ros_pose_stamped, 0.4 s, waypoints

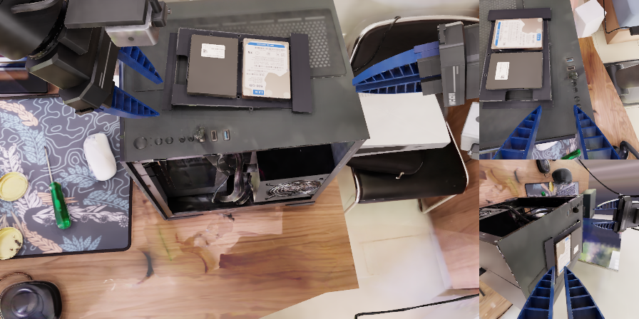R 406 -207 450, 17 84 -51, 9 51 86, 12. L 413 70 439, -6 -54 -84, -99 12 0, 44. Camera 155 -4 855, 36 -7 -93, -10 -99 4
right_pose: {position: {x: 0.4057, y: -0.2071, z: 0.4501}, orientation: {x: 0.079, y: 0.866, z: 0.491, w: 0.051}}
right_gripper: {position: 0.0125}
left_pose: {position: {x: 0.4132, y: 0.0701, z: 0.4391}, orientation: {x: 0.636, y: -0.718, z: 0.189, w: 0.212}}
left_gripper: {position: 0.0444}

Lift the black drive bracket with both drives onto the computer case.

right_pose: {position: {x: 0.3932, y: -0.2099, z: 0.4492}, orientation: {x: 0.081, y: 0.868, z: 0.486, w: 0.053}}
right_gripper: {position: 0.0131}
left_pose: {position: {x: 0.3875, y: 0.0757, z: 0.4471}, orientation: {x: 0.634, y: -0.719, z: 0.190, w: 0.211}}
left_gripper: {position: 0.0447}
